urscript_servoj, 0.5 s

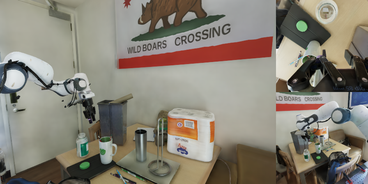R joints 21 42 4 -68 -16 111 81, 715 255 259, 12 -17 -98, 81 59 0, 50. Camera 218 -619 569, 75 65 -11, 66 -75 -2
servoj([0.3705, 0.7345, 0.0616, -1.1810, -0.2751, 1.9418, 1.4172])
rq_move(111)

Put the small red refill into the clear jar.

servoj([0.3117, 0.8473, 0.1048, -0.9854, -0.1955, 1.8535, 1.3232])
